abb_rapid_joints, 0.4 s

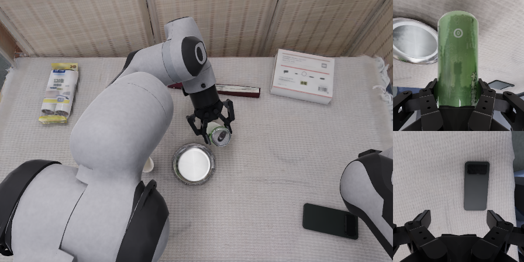R joints -23 -18 4 -155 2 137 36, 368 -379 183, 0 0 -100, -98 21 0, 85. L joints -23 47 8 -76 -34 87 -72, 536 -52 119, -62 -32 -72, 38 -92 8, 54. Camera 226 -1 861, 40 1 -92, 0 -100 -1
T_ROB_R: MoveAbsJ [-23.2,-18.3,4.2,-155.2,2.1,137.0,36.4], vmax, fine, tool0;
T_ROB_R: g_MoveTo 84.7;
T_ROB_L: MoveAbsJ [-23.4,47.2,8.1,-75.6,-34.2,87.1,-72.4], vmax, fine, tool0;
T_ROB_L: g_MoveTo 54.3;

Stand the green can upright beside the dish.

T_ROB_R: g_MoveTo 85.0;
T_ROB_L: MoveAbsJ [-17.3,57.1,1.4,-65.7,-46.0,71.5,-82.5], vmax, fine, tool0;
T_ROB_L: g_MoveTo 14.3;
